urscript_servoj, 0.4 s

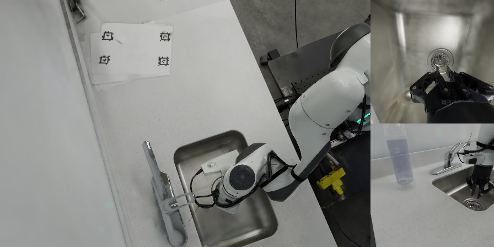R joints 5 32 7 -118 -8 150 -73, 570 123 -80, -1 -1 -100, -100 -1 1, 28. Camera 762 191 1193, -11 -27 -96, -93 38 0
servoj([0.0882, 0.5517, 0.1196, -2.0661, -0.1332, 2.6099, -1.2684])
rq_move(175)

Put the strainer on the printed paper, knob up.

servoj([0.0900, 0.6011, 0.1174, -2.0802, -0.1426, 2.6777, -1.2595])
rq_move(161)
